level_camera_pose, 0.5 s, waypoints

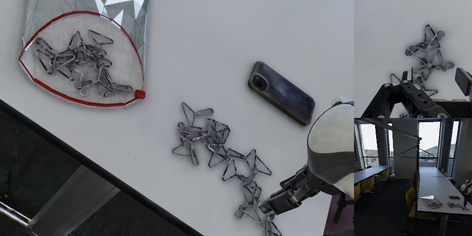R 526 639 316, -2 100 0, -74 -1 -68, 65. Camera 696, 41 76 50, 88 -47 0
R631660329498600500426499432065

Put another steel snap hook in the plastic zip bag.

R632666331500600500460500408080
